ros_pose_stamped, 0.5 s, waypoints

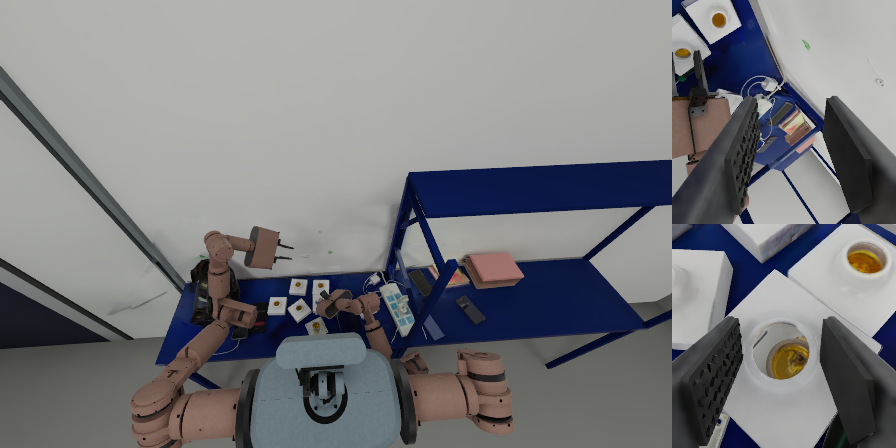R 478 26 64, 49 44 -76, 65 -76 -2, 41. L 549 144 366, 32 -62 -72, 79 -24 56, 36. Camera -101 -22 1219, 68 -4 -73, -6 -100 -1
right_pose: {position: {x: 0.4784, y: 0.0260, z: 0.0638}, orientation: {x: -0.880, y: -0.322, z: -0.324, w: 0.130}}
right_gripper: {position: 0.0408}
left_pose: {position: {x: 0.5490, y: 0.1437, z: 0.3656}, orientation: {x: 0.786, y: 0.490, z: -0.029, w: 0.376}}
left_gripper: {position: 0.0361}

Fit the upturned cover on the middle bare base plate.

right_pose: {position: {x: 0.4779, y: 0.0180, z: 0.0578}, orientation: {x: -0.880, y: -0.325, z: -0.321, w: 0.126}}
right_gripper: {position: 0.0000}
left_pose: {position: {x: 0.5483, y: 0.1438, z: 0.3665}, orientation: {x: 0.787, y: 0.488, z: -0.032, w: 0.376}}
left_gripper: {position: 0.0363}
